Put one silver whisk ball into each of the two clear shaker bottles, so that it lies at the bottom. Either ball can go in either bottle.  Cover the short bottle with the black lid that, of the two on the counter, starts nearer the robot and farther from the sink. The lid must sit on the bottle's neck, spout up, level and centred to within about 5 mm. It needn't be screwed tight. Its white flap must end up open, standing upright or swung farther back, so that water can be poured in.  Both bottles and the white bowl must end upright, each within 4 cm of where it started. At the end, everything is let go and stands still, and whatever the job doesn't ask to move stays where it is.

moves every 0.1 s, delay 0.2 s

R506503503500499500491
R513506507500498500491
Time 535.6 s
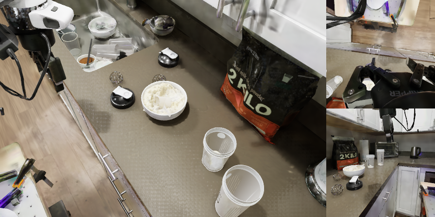C551 R426623367494599488432505573088e355544283

R524512516499493499494
R536517525499488498500
R546521535498480498500
R552524542497473498500
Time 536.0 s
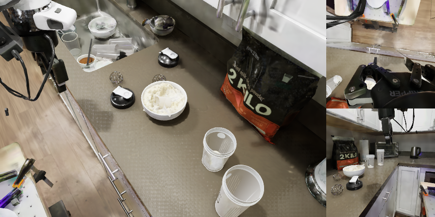C551 R429625369495599487431506572079e357543285

R555525548497468497500
R555526552496465496500
R555526555497464496500
R554525556497463496500
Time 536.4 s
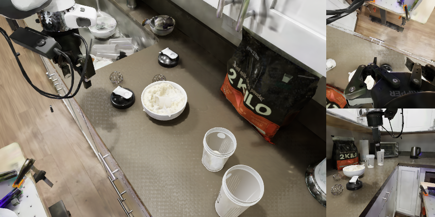C551 R440632376500599485418509556080e367541294

R555525556498463496500
R555524555498463495500
R555524555499464495500
R555524556500464495500
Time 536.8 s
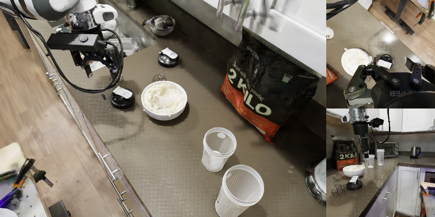C551 R456641391512598483403515520080e382542307

R554524556500463495500
R555524555500463495500
R554524552501466495500
R554524549501468495500
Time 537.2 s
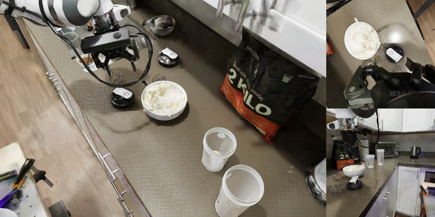C551 R470649405522597488403520485080e393546317

R551522544501475496500
R548520540501481497500
R540515534501487498500
R533511529502491498500
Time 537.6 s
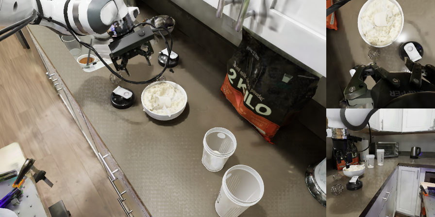C551 R481656416527596495411523460080e402552325

R524505521502495498500
R518500514501496498500
R513497509501497498500
R511495507501497498500
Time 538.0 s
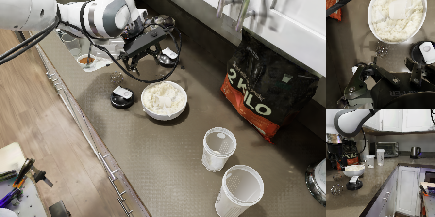C551 R489662423528596498415524453080e410558330

R509495505501498498500
R509495505
R507497504
R505499503
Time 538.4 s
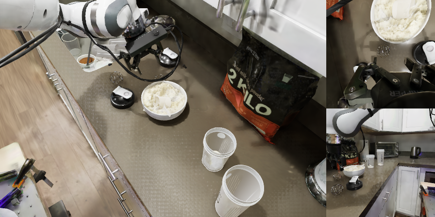C551 R491661424529596499416524452080e410558331

R503500502
hold
hold
hold
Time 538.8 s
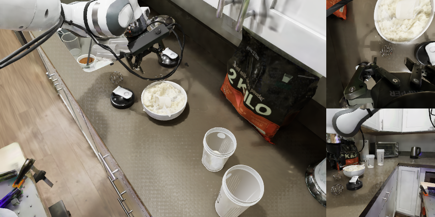C551 R493661425530596499417526451080e411559331

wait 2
R500506499499502501500
R502512497499505501500
R505517499498515503500
R507519500497525504500
R509518503495537506500
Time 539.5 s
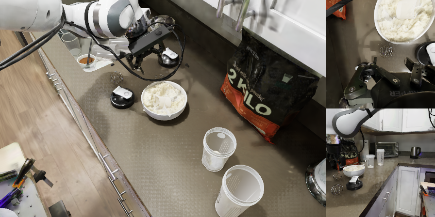C551 R493662425529596499416525452080e412560332

R508516507495544508500
R508513510496548510500
R508512511497549511500
R507511511498546510500
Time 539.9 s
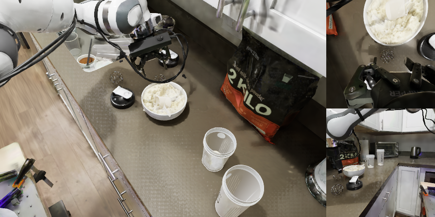C551 R496667424523596487404520480080e415567338

R506510510498543510500
R504513508499534508500
R501516506499527507500
R498522503499518505500
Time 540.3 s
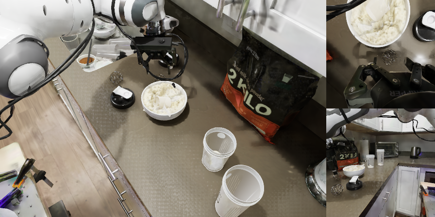C551 R499670425507597479403512521080e421580346

R496525499499512504500
R494522497499508503500
R494517496500506502500
R495508498501505502500
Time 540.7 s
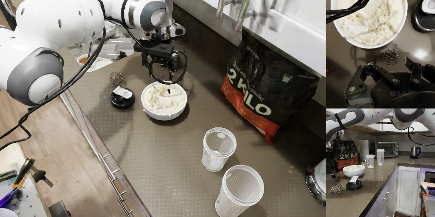C551 R500677426501597478407509535080e425588349

R495503499501505501500
R495500499501505502460
R494500499501505502460
R494500499501505502464
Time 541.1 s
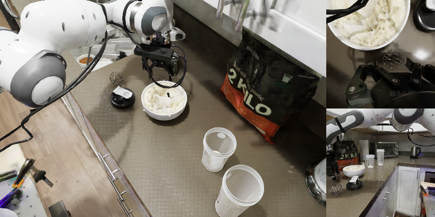C551 R500680425500597477407509536078e425590349

R495500499501505502474
R496500498500504501484
R496500498500502501490
R496500498500501501490
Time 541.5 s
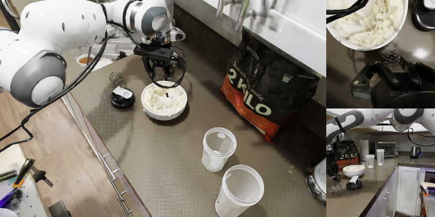C551 R500680425499598478408508538050e425590349

R496500498500501501490
R496500497
R497500497
R497500497
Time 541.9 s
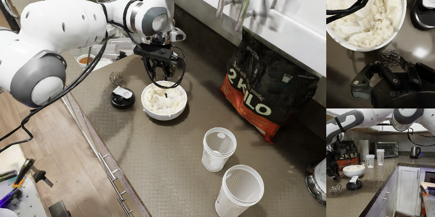C551 R500680426498598478409507540050e425590349

R497500498
R498500498
R499500498
hold
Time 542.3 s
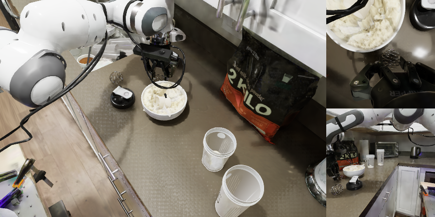C551 R499680425498598478409507540050e425589349

hold
hold
hold
hold
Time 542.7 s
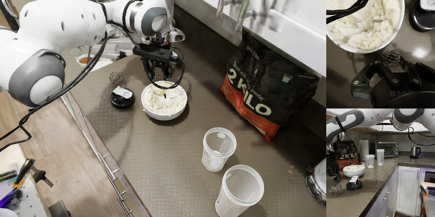C551 R499680425498597478409507540050e425589349

hold
R501492503
R501483504
R492475506
R482468508
R459468506501499500490
R440470501
R422473491502499500490
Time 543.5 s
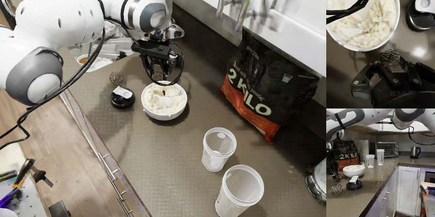C551 R497676427498598479408507540050e424586348

R414474483504499499490
R415474466505499498490
R418474452506499498490
R430475433505499499490
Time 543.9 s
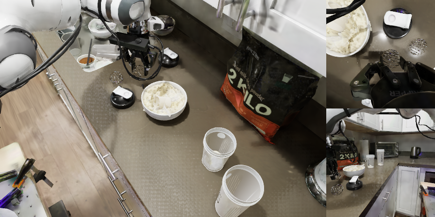C551 R477670428497598482408505539050e415571343

R440478420504499499490
R462478410504499499490
R481473409506498499490
R504468411507496499490
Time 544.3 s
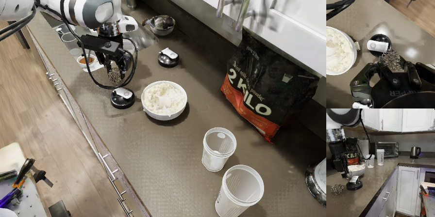C551 R459663417498599485408504538050e402554330

R519465414508496498490
R533466421508496498490
R541467427508495498490
R550469435507495499490
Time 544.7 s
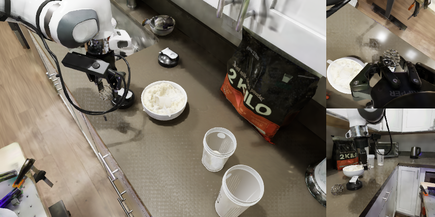C551 R457656386498599488408503539050e387543310

R556470440507495499490
R563471446506495499490
R567472449506495499490
R573473454505495499490
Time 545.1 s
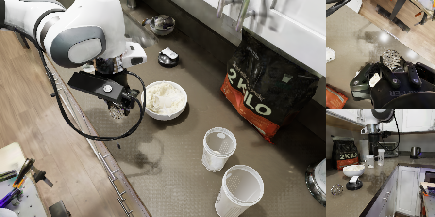C551 R470649362499600493408502539050e381541300

R579472458504495499490
R586474464503495500490
R591477467502495501490
R597481473501495502490
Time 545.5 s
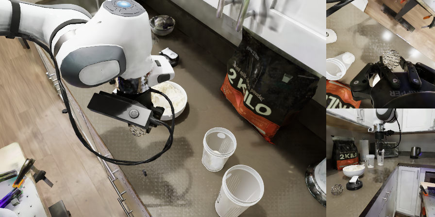C551 R488644344501600498408502539050e384541297

R601484478500495502490
R603489490500495502490
R603493500500495502490
R591498514499495502490
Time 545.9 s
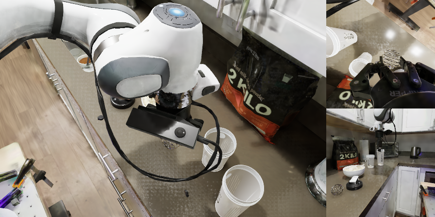C551 R507639334502600500408501538050e394543300

R580502524499495502490
R562503529499495501490
R548502530499495501490
R533498523499495501490
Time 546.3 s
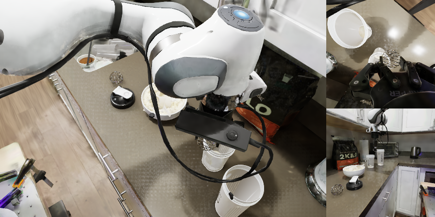C551 R531640333501600500408500539050e414552307

R523494516500495501490
R516492511500496501490
R513492509500496500490
R511492507500496500490
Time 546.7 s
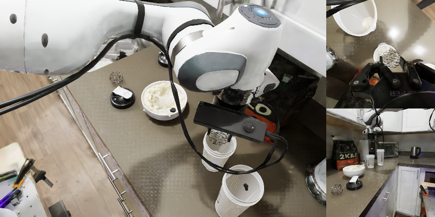C551 R538642337500600500407500537050e422558311

R510493507500496500490
R511493507500496500490
R512491507501497499490
R511489506
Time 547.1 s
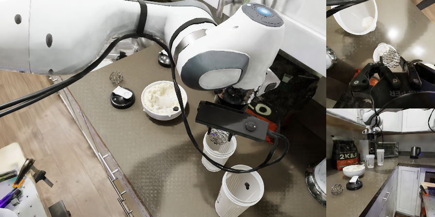C551 R539642338498600499407499536050e423559312

R509489503
R505491501
R502495499
hold
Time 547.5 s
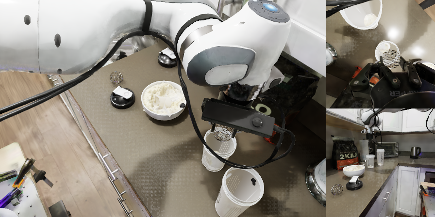C551 R541641340499600500406499534050e425561312

R498501499
R498501500
R498501500
R498501500
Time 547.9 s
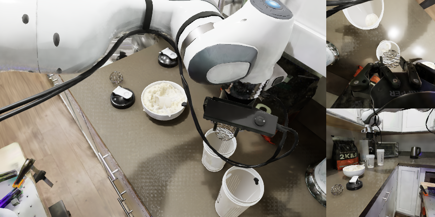C551 R542640340500600500406500534050e426561312

R498501500
R498501500
R498501500
R498501500
R498501500
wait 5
R500506501502501497490
R501513503503501494490
R501523503504500494490
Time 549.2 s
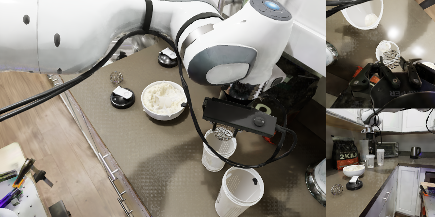C551 R542640340499600500406499534050e425561312

R499530502503500494490
R498527501502500496490
R498522500501499497490
R498511500
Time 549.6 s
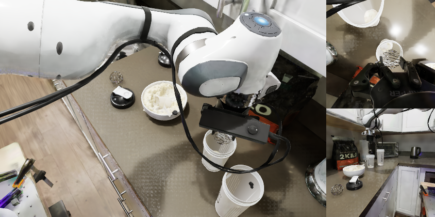C551 R542647340503600503406502535050e424560312

R500503501
R501498501501499498514
R502497501501499498514
R502497501501499498513
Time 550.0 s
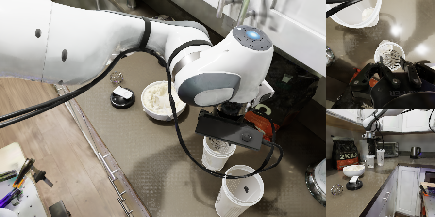C551 R541652340504600503406502535050e424560312

R502498500
hold
hold
hold
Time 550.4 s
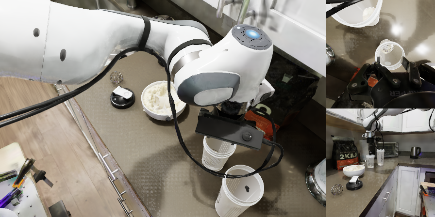C551 R542651340505600503406503534063e424559312

hold
hold
hold
hold
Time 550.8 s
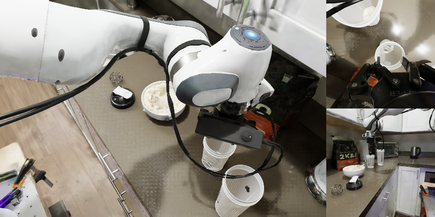C551 R542651340505600504406504534063e424559312

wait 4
R498493500
R497485499
R482482497
R466482494
R441486494499499502516
R422489496498499502516
R409492504498498501512
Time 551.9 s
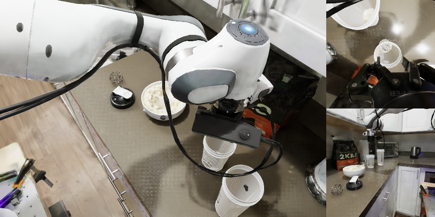C551 R539647340506600505406504534065e419556310

R402494511497499500500
R403496524497500500500
R406498533497500500500
R417500546497501499500
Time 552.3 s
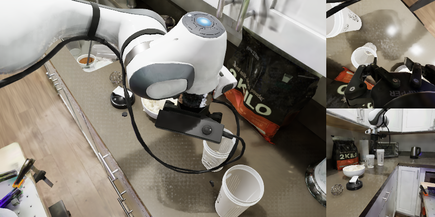C551 R516645343503600505405501531079e404547305

R427502553497501499500
R439504561496501499500
R449506566496501499500
R458508571496502499500
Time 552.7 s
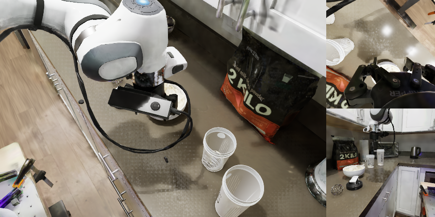C551 R490645358501600504404499528079e390542302

R465510575497502499500
R471514578497502499500
R477517581497502499500
R481520585496502499500
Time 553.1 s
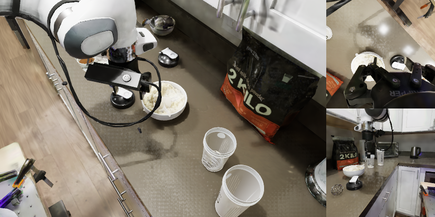C551 R474647380500600503404499526079e387542305

R482523587496502500500
R483526585497502500500
R484527582497503500500
R488526571497503499500
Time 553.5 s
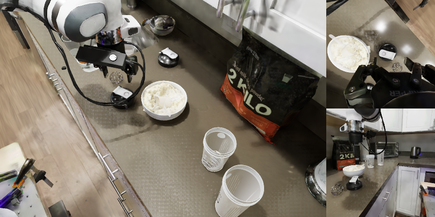C551 R464651400500600502403499525079e391544312

R491523562498503499500
R496519548498503498500
R500515538498503498500
R504509526498504498500
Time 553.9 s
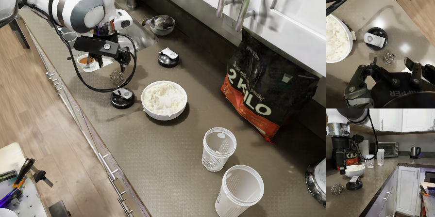C551 R455659421498600502403498524079e397550324

R507505518498504498500
R509503512498503498500
R509502509498503498500
R508502507498503498500
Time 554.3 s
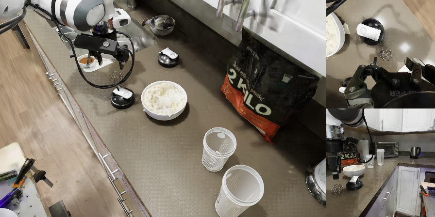C551 R453661427498600501403498525079e399552328

R508502507498503498500
R506502506498502499500
R503502504
R501501502
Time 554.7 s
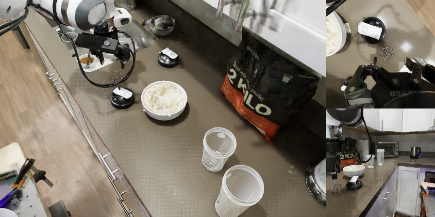C551 R455661428500600501403500526079e400553329

hold
R499498498
R499498497
R499499497
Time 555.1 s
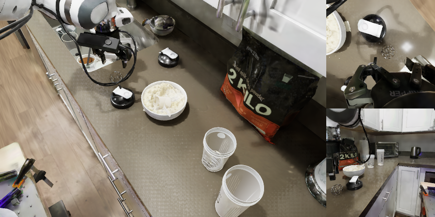C551 R456662430500600500404500527079e401554331

R499499497
R499499498
R499499498
R499499498
R499499498
R499502499500505500500
R499505499500509500500
R498511500500519500500
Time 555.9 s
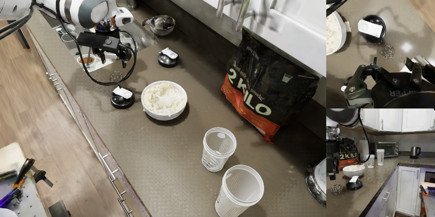C551 R456662430500600500404500527079e401554331

R498517501500527500500
R498523502500533500500
R499526504501535500500
R500530505502529499500
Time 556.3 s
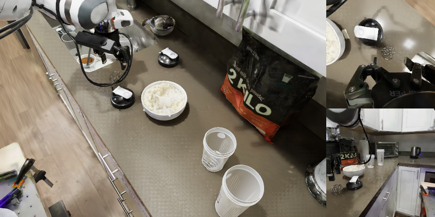C551 R455664429500600498411500545079e401555332

R501532506503524499500
R501535505503515499500
R501537505503509499500
R501532505503504500500
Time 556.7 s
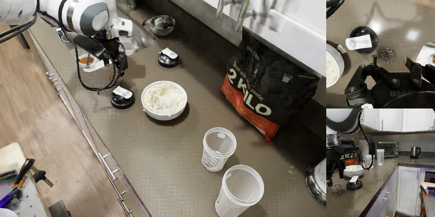C551 R455670429499600498426501568079e402556334

R502527505502502499500
R502518504
R502511504503501499500
R502507505503501499461
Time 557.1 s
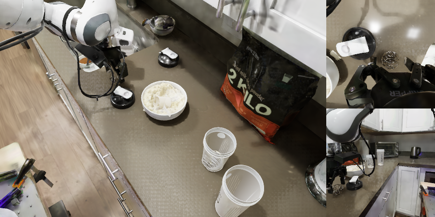C551 R455678429499600498430501571079e403558337

R503505504503501499461
R502505504502501499465
R502505504502501499475
R501505503502501499485
